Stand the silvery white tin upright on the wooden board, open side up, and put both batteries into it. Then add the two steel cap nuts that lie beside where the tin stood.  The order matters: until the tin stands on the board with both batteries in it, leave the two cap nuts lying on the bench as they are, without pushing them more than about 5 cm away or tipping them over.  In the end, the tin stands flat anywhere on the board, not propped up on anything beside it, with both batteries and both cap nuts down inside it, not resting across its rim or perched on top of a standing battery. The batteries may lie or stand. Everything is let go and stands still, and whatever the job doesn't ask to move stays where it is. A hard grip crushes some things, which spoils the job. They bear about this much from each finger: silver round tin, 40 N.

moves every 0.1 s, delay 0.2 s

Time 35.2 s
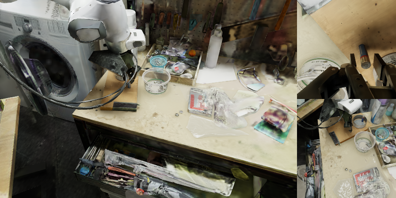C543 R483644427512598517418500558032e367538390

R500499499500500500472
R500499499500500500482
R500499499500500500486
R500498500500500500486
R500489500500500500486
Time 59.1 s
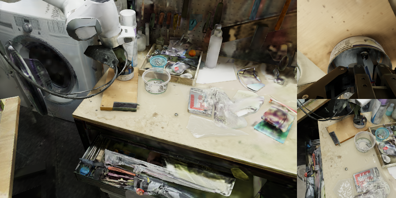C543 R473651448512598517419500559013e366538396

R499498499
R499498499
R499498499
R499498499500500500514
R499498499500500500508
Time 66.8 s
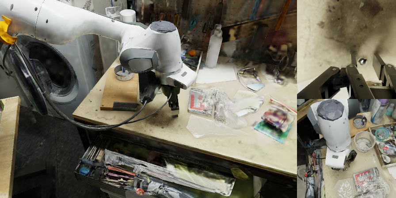C543 R527657393517598501494500600030e397571388

R510500501500500497500
R510500501500500497500
R509500501
R507501501
R504501501
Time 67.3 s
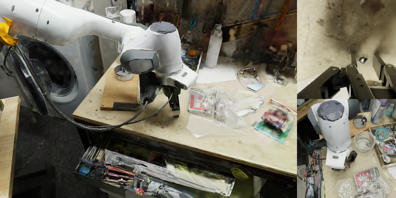C543 R529657393519598501494500600030e398572388

hold
hold
hold
hold
hold
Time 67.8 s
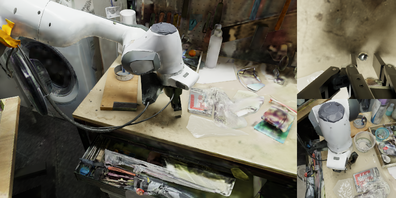C543 R530657394520598501494500600030e398573388

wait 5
R498499500500500500470
R498499500500500500470
R498499500500500500474
R498499500500500500484
R498499500500500500486
R498499500500500500486
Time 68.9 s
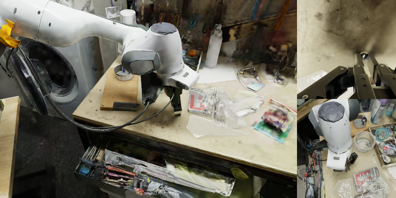C543 R530657394520598501494500600014e398573388

R496488499500500500486
R494478499
R488459500499499500490
R482444501499497501490
R469441510499489502490
R458444519499482503490
R451462527498478503490
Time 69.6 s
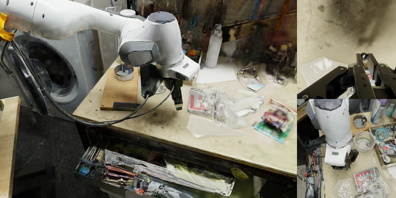C543 R530647394523597502493500600014e395568388

R448479531498477504490
R451492530498478504490
R454499529498478502490
R457501528498478501490
R461500526498480500490
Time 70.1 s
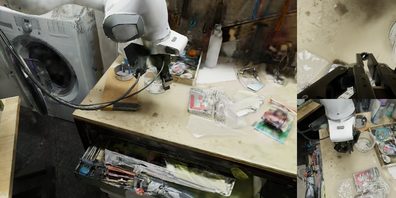C543 R517634406520598507472499596014e386553390

R461498527498479500490
R461496528498479499490
R464496526499480499490
R464496527499480498490
R464496528499479498490
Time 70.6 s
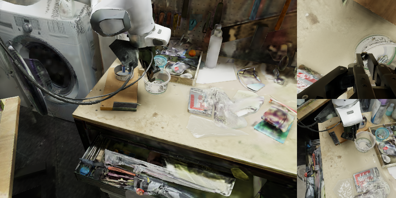C543 R504635418516598511451499587014e378546391

R466495527499480498490
R466495528499480498490
R466494529500479498490
R468494527500480498490
R471494525500483498490
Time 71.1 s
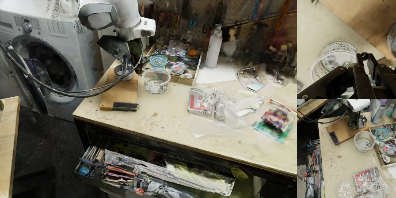C543 R492635431514598513433499574014e371540392

R475495521500487498490
R479495518500490498490
R483495515500491498490
R487495512501492498490
R493494507501494498490
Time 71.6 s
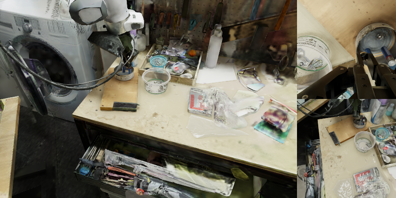C543 R481634441512598515422500563014e365537393

R496497504501496498490
R498499502500497498490
R499502503500497498490
R499503504500497499490
R499503504501497498490
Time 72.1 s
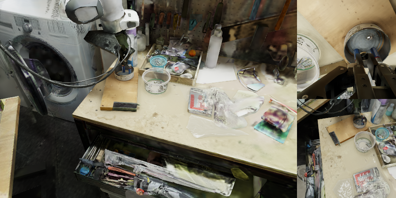C543 R477635444511598516420500560014e363536394

R501502503501497498490
R502499502501498498490
R503497501
R504495501
R504494501
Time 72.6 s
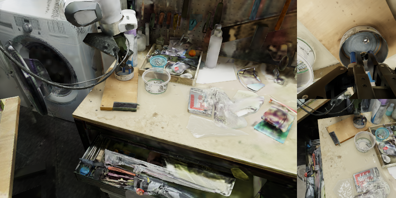C543 R476638445511598516420500560014e363536394

R504494501
R504495501
R503496500
R502498500
R502499499
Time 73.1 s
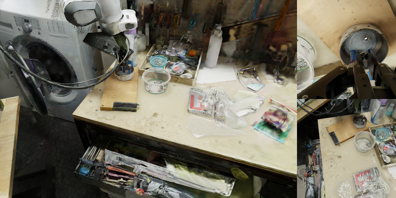C543 R476637445512598516419500559014e362535394

hold
hold
hold
hold
hold
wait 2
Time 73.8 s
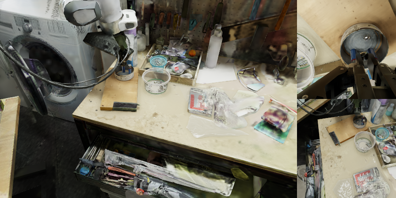C543 R476636445512598517419500558014e362535394

hold
R500509501
R500517501
R501524501
R501528501
R500528501
R500524501
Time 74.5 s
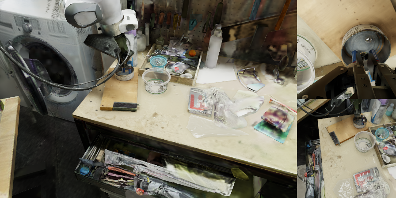C543 R477639445512598517419500558014e363536394

R499519501
R499516501
R498514501
R498514502
R498515502
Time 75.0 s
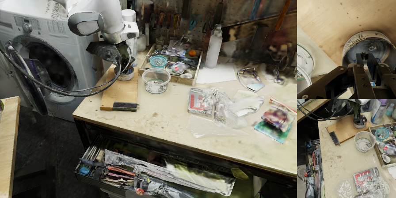C543 R477645445512598517419500558014e366538394

R498513502
R498511502
R498508502
R498506502
R498505502
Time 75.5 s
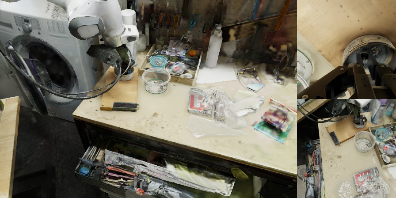C543 R477648444512598517419500558014e367538395

R498505502
R498505502
R499503502
R499502502
hold
hold
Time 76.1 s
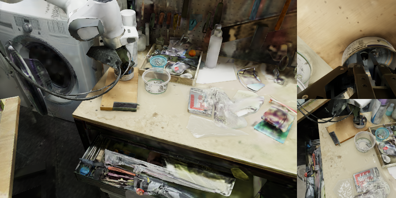C543 R477650445512598517419500558014e367538395

hold
hold
R500499500500500500514
R500499500500500500507
R500499500500500500507
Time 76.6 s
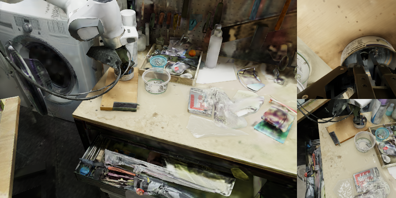C543 R477650445512598517419500558014e367539395

hold
R500490500
R500481500
R500465500
R499450499
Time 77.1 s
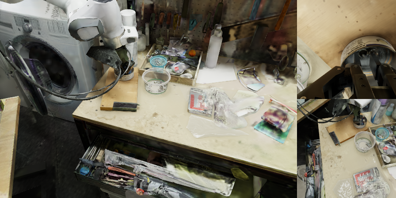C543 R477650445512598517419500558020e367538395

R496443498
R494442497
R493458496499501503500
R494476495499501503500
R495490494499501503500
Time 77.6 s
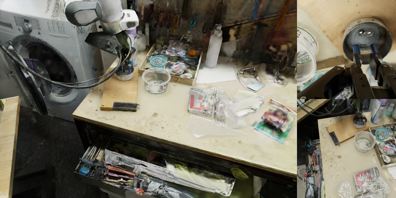C543 R478634446514597518418502557020e363536394

R496498494499502503500
R496499494499502503500
R496499494499502503500
R497498495499502503500
R498497497
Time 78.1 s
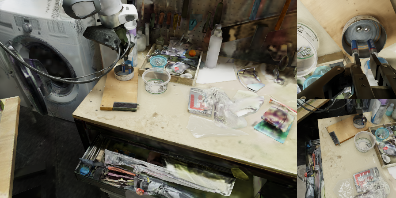C543 R477630446514598517418501557020e361535394

R500497499
R500498500
hold
hold
hold
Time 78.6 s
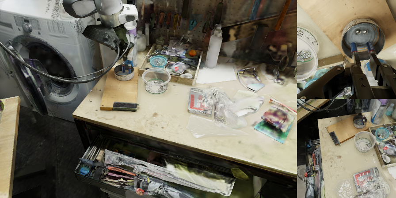C543 R477630445512598517419500558020e361535393

R496492494499499499540
R491483487499499499540
R484471478499499499540
R478462470500499499540
R475461468500499499540
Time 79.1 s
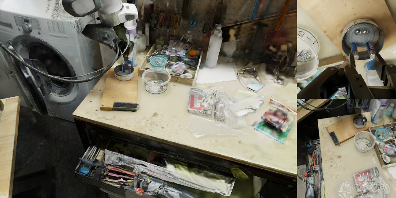C543 R476628444512598517419500559039e359534393

R474464469500498499535
R479478479500497500526
R484490489501497500516
R490500496501497500506
R493505499501497500500
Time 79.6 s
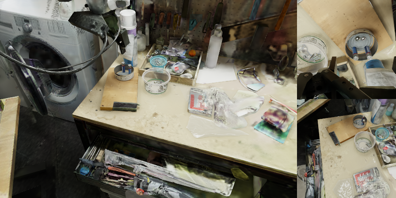C543 R471614435512598515420501560085e350530390

R495505499501496499500
R496503499501496499500
R498501499501497499500
hold
hold
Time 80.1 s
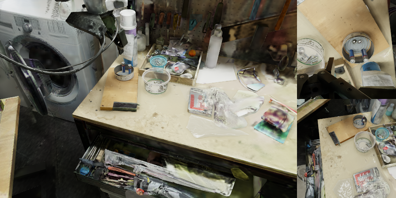C543 R469615434511598516419500559088e349529390

hold
hold
hold
hold
hold
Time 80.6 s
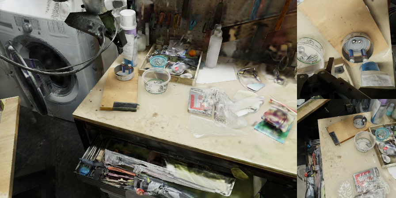C543 R468615434512598516418500558088e348529389

hold
hold
hold
hold
hold
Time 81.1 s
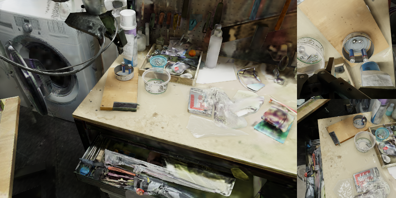C543 R469615434512598516418500558088e348529389

hold
hold
hold
hold
hold
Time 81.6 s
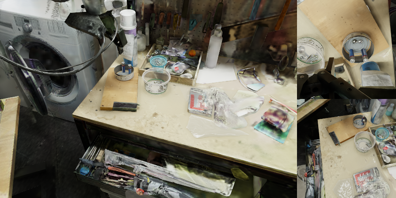C543 R469615434512598516418500558088e348529389

hold
hold
hold
hold
hold
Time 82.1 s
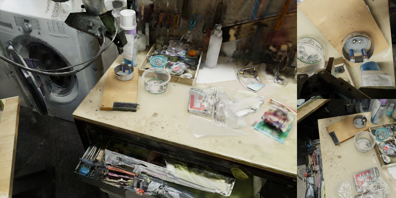C543 R469615434512598516418500558088e348529389

done
